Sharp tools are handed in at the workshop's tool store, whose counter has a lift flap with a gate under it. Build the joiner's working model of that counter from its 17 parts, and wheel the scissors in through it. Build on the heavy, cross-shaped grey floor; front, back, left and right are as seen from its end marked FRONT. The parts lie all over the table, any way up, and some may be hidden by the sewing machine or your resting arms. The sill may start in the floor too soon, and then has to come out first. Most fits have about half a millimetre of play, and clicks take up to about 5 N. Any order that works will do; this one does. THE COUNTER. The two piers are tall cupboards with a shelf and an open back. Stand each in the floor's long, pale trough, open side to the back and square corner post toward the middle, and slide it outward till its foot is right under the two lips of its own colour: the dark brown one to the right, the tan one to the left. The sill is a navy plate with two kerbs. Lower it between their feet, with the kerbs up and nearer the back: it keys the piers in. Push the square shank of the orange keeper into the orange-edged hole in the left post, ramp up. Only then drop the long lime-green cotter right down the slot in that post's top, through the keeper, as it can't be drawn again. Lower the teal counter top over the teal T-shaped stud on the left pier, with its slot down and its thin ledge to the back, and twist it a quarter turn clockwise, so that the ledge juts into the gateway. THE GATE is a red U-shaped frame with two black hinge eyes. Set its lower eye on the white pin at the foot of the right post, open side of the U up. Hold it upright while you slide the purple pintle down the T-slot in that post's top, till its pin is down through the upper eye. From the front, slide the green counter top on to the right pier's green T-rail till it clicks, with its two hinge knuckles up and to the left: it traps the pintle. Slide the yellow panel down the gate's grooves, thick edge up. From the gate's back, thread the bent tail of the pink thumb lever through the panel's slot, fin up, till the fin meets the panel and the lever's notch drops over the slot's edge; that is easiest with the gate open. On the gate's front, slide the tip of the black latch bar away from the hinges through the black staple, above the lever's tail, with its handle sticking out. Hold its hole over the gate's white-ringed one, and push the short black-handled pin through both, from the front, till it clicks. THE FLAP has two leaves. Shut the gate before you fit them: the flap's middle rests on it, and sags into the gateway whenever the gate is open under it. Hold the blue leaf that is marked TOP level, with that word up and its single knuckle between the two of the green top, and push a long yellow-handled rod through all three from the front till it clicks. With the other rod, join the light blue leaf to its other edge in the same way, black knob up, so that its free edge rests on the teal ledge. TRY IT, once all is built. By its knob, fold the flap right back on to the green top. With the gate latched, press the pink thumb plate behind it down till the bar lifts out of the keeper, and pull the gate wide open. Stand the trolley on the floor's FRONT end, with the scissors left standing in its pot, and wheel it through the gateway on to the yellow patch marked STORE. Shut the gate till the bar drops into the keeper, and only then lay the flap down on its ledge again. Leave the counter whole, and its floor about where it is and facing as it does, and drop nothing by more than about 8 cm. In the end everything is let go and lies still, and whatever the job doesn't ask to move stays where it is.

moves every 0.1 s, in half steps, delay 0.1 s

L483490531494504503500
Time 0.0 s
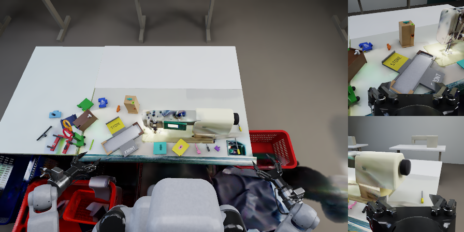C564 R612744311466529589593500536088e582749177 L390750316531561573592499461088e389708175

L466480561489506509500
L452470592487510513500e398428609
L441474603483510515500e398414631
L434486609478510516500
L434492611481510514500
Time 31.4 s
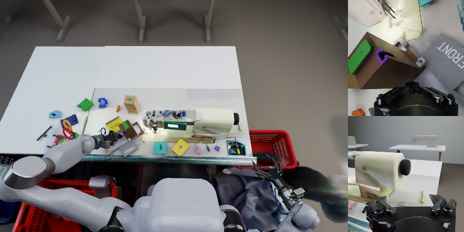C564 R612744311466529589593500536088e582749177 L416785356538581545492551414000e379650268

L502500502
L506500505
L508498505
L508498505
L508498505
L510500505
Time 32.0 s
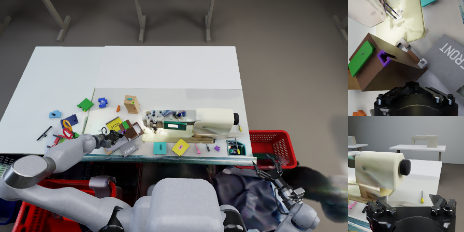C564 R612744311466529589593500536088e582749177 L417785357537581545492551415000e379650269

L510498505
L510498505
L510500505
L510500505
L510500505
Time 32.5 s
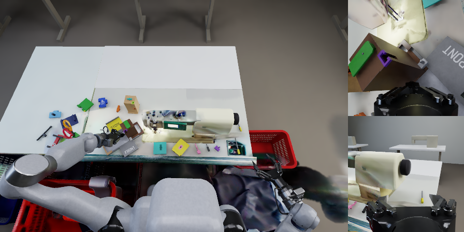C564 R612744311466529589593500536088e582749177 L419785358537581545492551415000e380650270

L510500505
L510500505
L510498505
L510498505
L510500505
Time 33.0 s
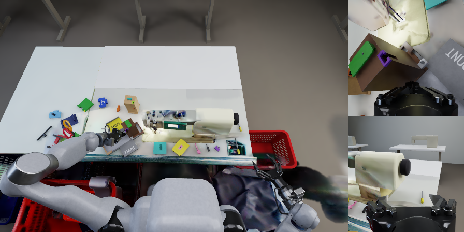C564 R612744311466529589593500536088e582749177 L421785359537581545492551415000e380650271

L510500505
L510500505
L510500505
L508500505
L508498505
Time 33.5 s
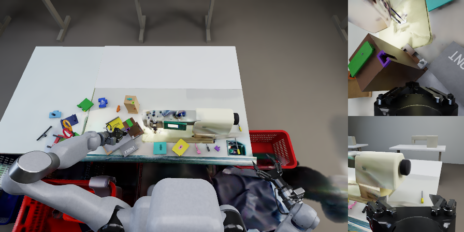C564 R612744311466529589593500536088e582749177 L423785360538581545492551414000e381651273

L509498507
L509500507
L508500505
L504500502
L504498502
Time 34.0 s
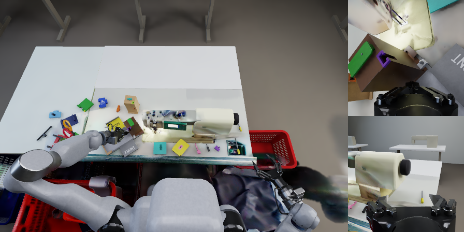C564 R612744311466529589593500536088e582749177 L424785361538581545492551414000e381650274

L502498502
hold
L502498502
L502498502
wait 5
L493490493
L481480484
L468454471
L463434461
L469410485511518517540
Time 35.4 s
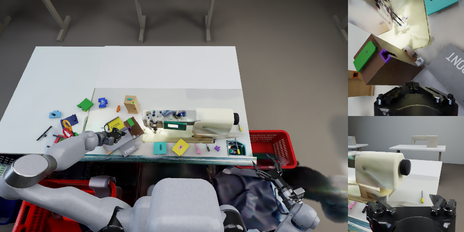C564 R612744311466529589593500536088e582749177 L421779358538581544492551414000e382646269

L475400510519534534540
L488402541524546544540
L499416556524550548540
L509426575524552548540
L511432583522554548536
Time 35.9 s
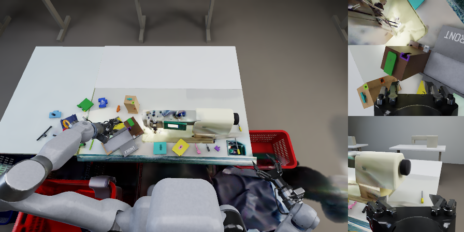C564 R612744311466529589593500536088e582749177 L418757364527584547446553435059e392632263

L514452588518554550520
L516466594515554552508
L521480596513554551500
L519488598511554551500
L519510598508552549500
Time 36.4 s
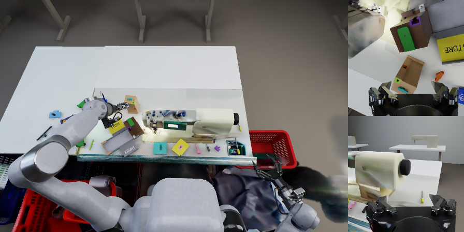C564 R612744311466529589593500536088e582749177 L423747388512586550405524481087e407628277

L517526600506548545500
L510548573502526526500
L500558548499506508500
L492540521
L493514507
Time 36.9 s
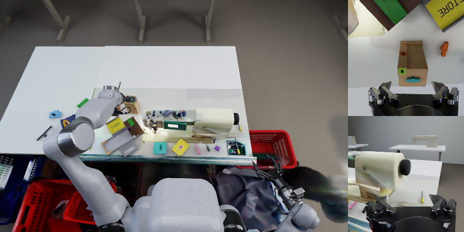C564 R612744311466529589593500536088e582749177 L426755406504586550400500508087e418634294

L496498504
L496500500
L496500500
L496500500
hold
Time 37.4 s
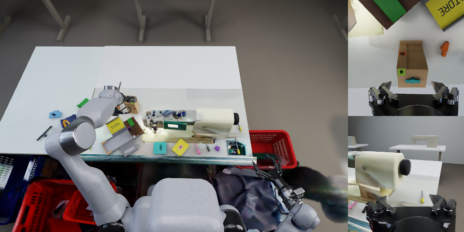C564 R612744311466529589593500536088e582749177 L426755406504586550400500508087e419636296

hold
L495516508
L497530516
L500542520
L504544522
L506540523
L504538520
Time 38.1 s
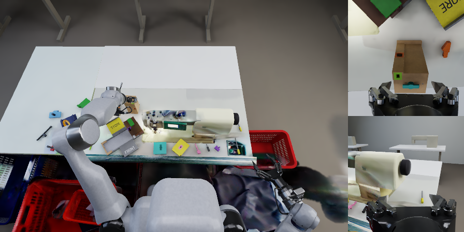C564 R612744311466529589593500536088e582749177 L425763410503586550400499507087e419641301

L504530518
L505524514
L505512509
L506504505
L506500503
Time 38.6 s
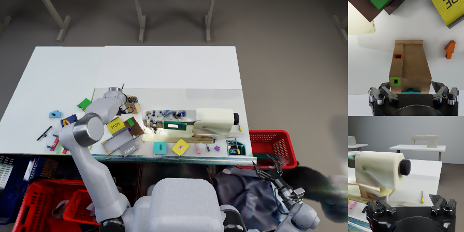C564 R612744311466529589593500536088e582749177 L425769414503586550400499507087e420646305

L506500501
L504502500
L504502500
hold
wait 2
L500500500500500500460
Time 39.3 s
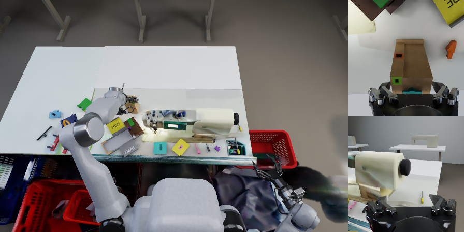C564 R612744311466529589593500536088e582749177 L426769414504586550400500507087e420646305

L500500500500500500460
L500500500500500500460
L500500500500500500460
L500500500500500500460
L500500500500500500460
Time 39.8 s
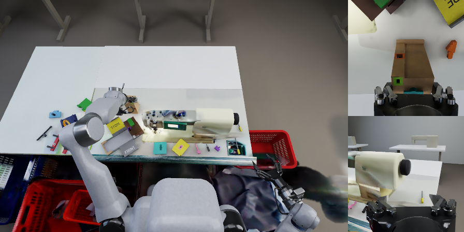C564 R612744311466529589593500536088e582749177 L426769414504586550400500508071e420645305

L500482500
L500466500
L491428485500492500490
L483396470502484500490
L478378458502478502490
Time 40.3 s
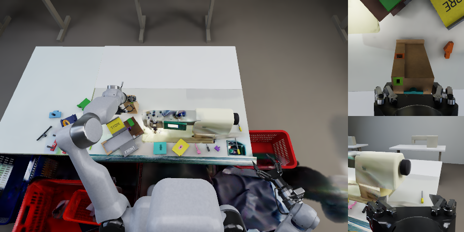C564 R612744311466529589593500536088e582749177 L425762411502587549400500504071e420641301

L476378450500476500490
L473386437500478500490e494430413
L466394427500478502490
L460422408500476500490
L455444396502476500490
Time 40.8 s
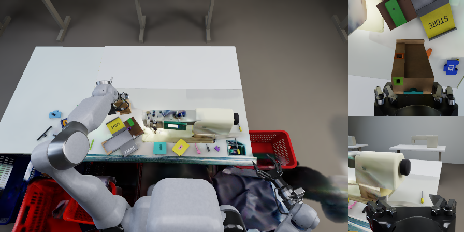C564 R612744311466529589593500536088e582749177 L418736395492588547402500482071e420624281

L450476385500476500490
L450496383500476500490
L454526385500476500490
L458546390500476502490
L465572402500476502490
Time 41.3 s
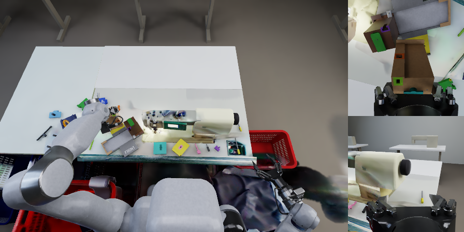C564 R612744311466529589593500536088e582749177 L406735368481587545408500461071e418616262

L469588417500476500490
L473602423500476500490
L474610427498476500490
L487588449496488500490
L496560476
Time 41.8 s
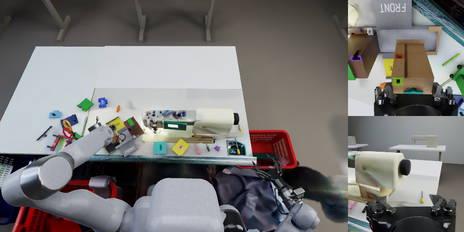C564 R612744311466529589593500536088e582749177 L399757351471586542418500443071e415618264

L498536496
L500530498
L502516500
L502506500
hold
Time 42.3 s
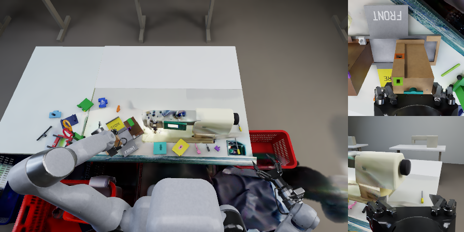C564 R612744311466529589593500536088e582749177 L399765349471587541418500443071e413621271

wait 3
L498502502496500498490
L498506504492500495490
L495504508492500497490
L495506506
L496508502
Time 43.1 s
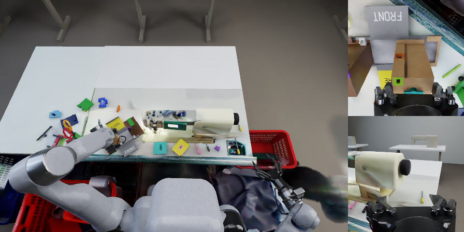C564 R612744311466529589593500536088e582749177 L399766350473589538417499444071e413622272

L498506500
L498504502
L500502500502500500490
L500502498504500502490
L500502496504500502490
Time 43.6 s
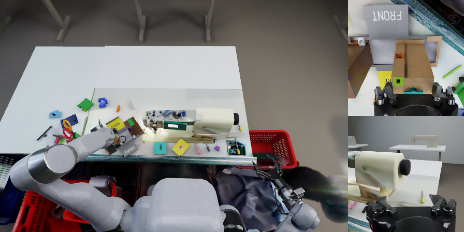C564 R612744311466529589593500536088e582749177 L398767350473588538418499443071e413623273

L500502496504500504490
L502502496
L503504494
L503504494
L501504494
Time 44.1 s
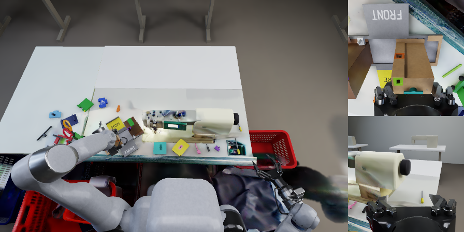C564 R612744311466529589593500536088e582749177 L398767350471587540418499443071e413623273

L501502494
L501502494
L500504496
L500504496
L500502496
L500502496
L500502496
L502502496
L502502496
L500502496
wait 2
L500500498500500500514
L500500500500500500510
L500500500500498500508
L495494508
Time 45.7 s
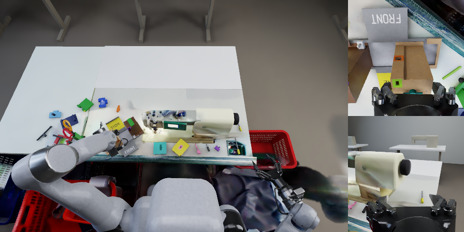C564 R612744311466529589593500536088e582749177 L399768348471587539417498444079e413623273

L497494510
L497492512
L497492512
L497494508
L497496506
L498496504
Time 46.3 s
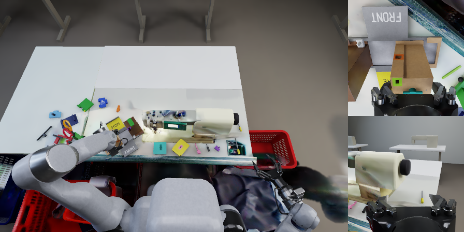C564 R612744311466529589593500536088e582749177 L399768349471587540418498443080e413622273

hold
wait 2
L505484494
L511468487
L516452479
L516444473
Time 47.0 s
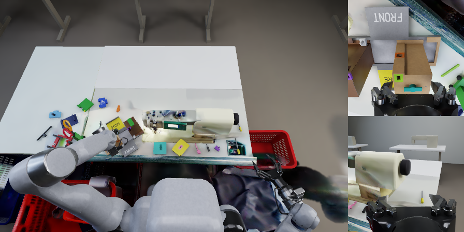C564 R612744311466529589593500536088e582749177 L400763348471587540418498443080e415620269

L514432477
L514422481
L532424501497520516460
L551434515489538533460
L570480522482552545460
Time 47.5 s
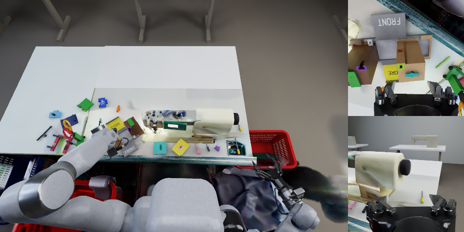C564 R612744311466529589593500536088e582749177 L405747344467586539414490450060e423613257

L576520527477558550460e551510579
L561568512467556551461e534532617
L550590506466554547474
L530600503463552549492
L516602497459552553500e560576634
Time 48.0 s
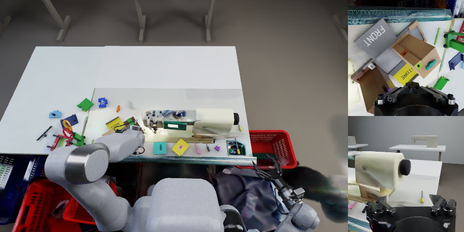C564 R612744311466529589593500536088e582749177 L418755350450576541417445501000e440618277

L502604496457550552500e541592628
L498606496456546548500
L470596499469528531500
L445590505485514513500e447586574
L443560507493504505500e419562547
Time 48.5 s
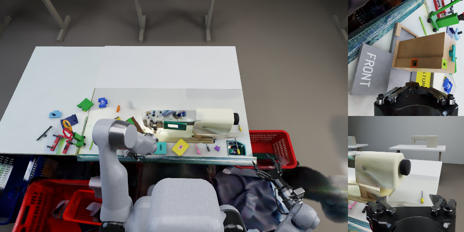C564 R612744311466529589593500536088e582749177 L416778351438567541452426547000e450637304

L462544501
L488520505
L494510497e480510504
L500506496e482506502
L502506496
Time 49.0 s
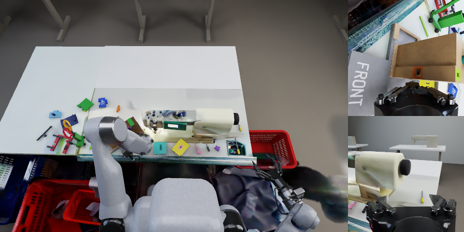C564 R612744311466529589593500536088e582749177 L409784352436566540453426548000e440645310

L502504498
L500504498
L500504498
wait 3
L496500498
L495500493
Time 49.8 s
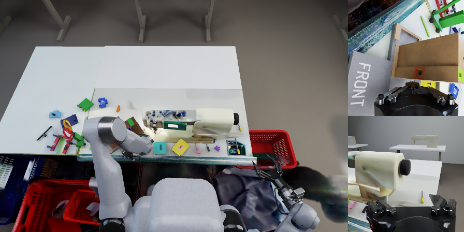C564 R612744311466529589593500536088e582749177 L409785352437567539453426549000e438646310

L493500491e444512497
L491500493e428516496
L495504490
L495502490
L493500491e460510494
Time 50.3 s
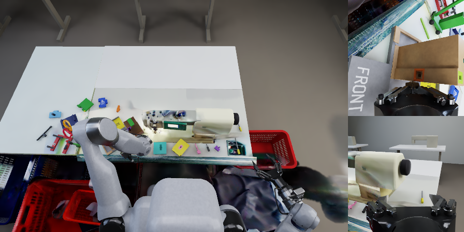C564 R612744311466529589593500536088e582749177 L407785351437567539453426549000e429648309

L493500493e456512494
L495504491
L495502491
L491500491
L491500491
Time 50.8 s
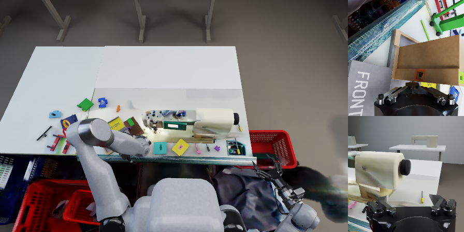C564 R612744311466529589593500536088e582749177 L406785350437567540453427549000e423650309

L491498493e480502494
L489496493e478502494
L491500491
L493500493
L491498493
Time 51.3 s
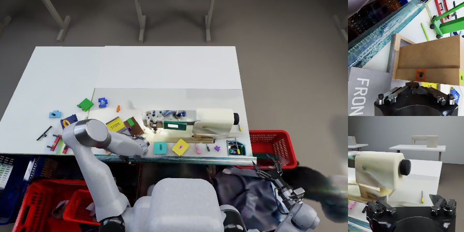C564 R612744311466529589593500536088e582749177 L404785348437567539453427549000e420650308

L489498493
L489496493
L490496495
L490494497
L490494497
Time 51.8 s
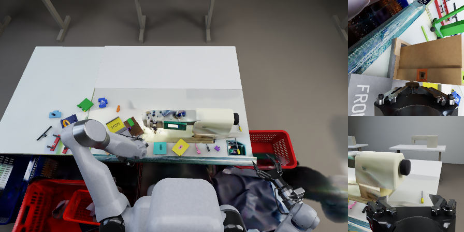C564 R612744311466529589593500536088e582749177 L402786346437567539453427549000e418650307

L488494495
L490494495
L494494497
L496496500
L496496500
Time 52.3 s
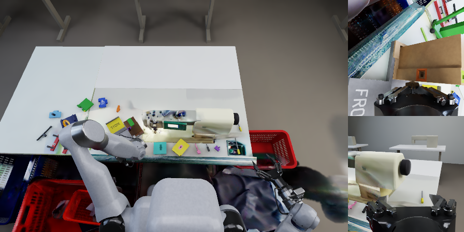C564 R612744311466529589593500536088e582749177 L401786346437567540453427549000e417650307

L496496500
L496496500
L496498500
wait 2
L510490497
L524484496
L544460502
L559440511
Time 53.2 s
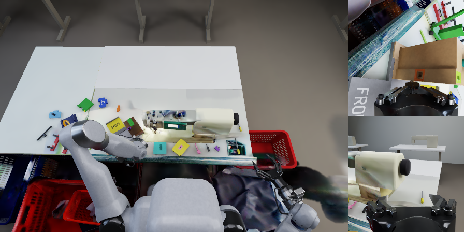C564 R612744311466529589593500536088e582749177 L403783344436567538453427549000e418647305

L537408531504504498517
L505390537504504498517
L471382534505488488514
L453384528504474480500e482414386
L447392529508470479500e503426398
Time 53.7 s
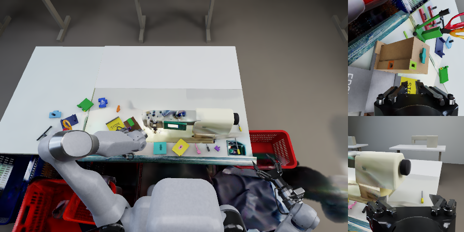C564 R612744311466529589593500536088e582749177 L404761348438571534446430547016e417631289

L447396531510472483500
L454414524508474483500
L460420524508476483500e581446447
L452412524509478487500e598448457
L444408525511478487500
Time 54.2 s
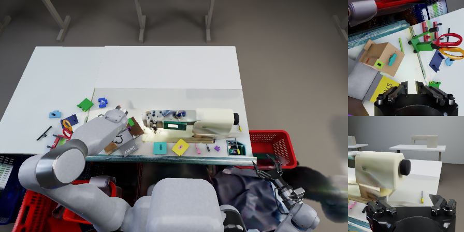C564 R612744311466529589593500536088e582749177 L393740352445581522425441529016e423617271

L433412526511476485500
L423412527512474483500e559488493
L401424531516474483500
L383436534518472482500
L377466531518474480500
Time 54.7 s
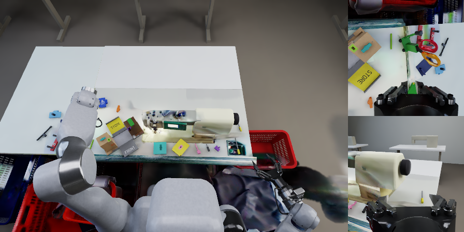C564 R612744311466529589593500536088e582749177 L375721358456587520411454505016e435613267

L369484532518476484500
L373500529518478482500e440534543
L375502531520480484500e450538548
L371500531519482488500
L371502531521484486500
